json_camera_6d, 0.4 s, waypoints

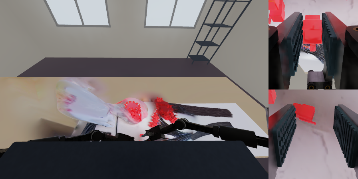R 79 421 745, -59 57 57, 0 -70 71, 35. L 26 449 705, 73 47 50, -3 -70 71, 16. Base. Camera 893, 2 -70 -72
{"right": {"position": [0.079, 0.421, 0.745], "rotation": [-0.807, -0.421, -0.413, 0.003, -0.703, 0.711], "gripper": 0.035}, "left": {"position": [0.026, 0.449, 0.705], "rotation": [-0.686, 0.534, 0.495, -0.033, -0.702, 0.711], "gripper": 0.016}, "base": [0.000, 0.000, 0.000]}

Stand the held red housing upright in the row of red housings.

{"right": {"position": [0.068, 0.410, 0.753], "rotation": [-0.862, -0.362, -0.355, 0.004, -0.706, 0.709], "gripper": 0.037}, "left": {"position": [0.023, 0.457, 0.704], "rotation": [-0.751, 0.488, 0.445, -0.035, -0.702, 0.711], "gripper": 0.012}, "base": [0.000, 0.000, 0.000]}
